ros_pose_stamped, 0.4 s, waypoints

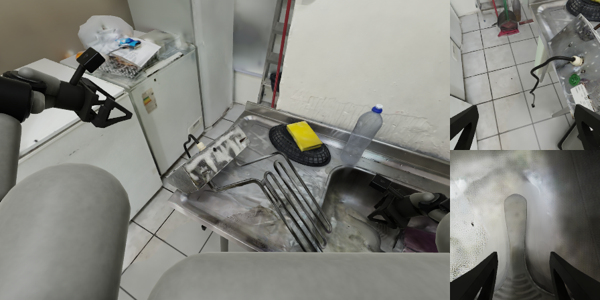R 404 -413 -75, 31 28 -91, 69 -72 1, 49. L 520 329 244, 54 -55 -64, -71 -70 1, 89. Base. Camera 62 61 573, 69 0 -73, 0 -100 0
right_pose: {position: {x: 0.4042, y: -0.4135, z: -0.0747}, orientation: {x: -0.906, y: -0.366, z: -0.198, w: 0.073}}
right_gripper: {position: 0.0485}
left_pose: {position: {x: 0.5200, y: 0.3294, z: 0.2438}, orientation: {x: 0.836, y: -0.346, z: 0.392, w: 0.167}}
left_gripper: {position: 0.0886}
base: {forward: 0.0000, left: 0.0000, turn_left: 0.000}

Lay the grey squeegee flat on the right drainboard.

right_pose: {position: {x: 0.4057, y: -0.4110, z: -0.1150}, orientation: {x: -0.898, y: -0.388, z: -0.196, w: 0.077}}
right_gripper: {position: 0.0491}
left_pose: {position: {x: 0.5199, y: 0.3292, z: 0.2438}, orientation: {x: 0.836, y: -0.346, z: 0.391, w: 0.167}}
left_gripper: {position: 0.0900}
